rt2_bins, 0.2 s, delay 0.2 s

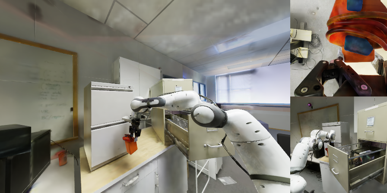R 670 179 219, -4 18 -98, 99 10 -2, 57. Camera 46 496 545, 82 -58 2, -58 -82 -3

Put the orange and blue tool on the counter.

0 132 138 116 126 131 126 201
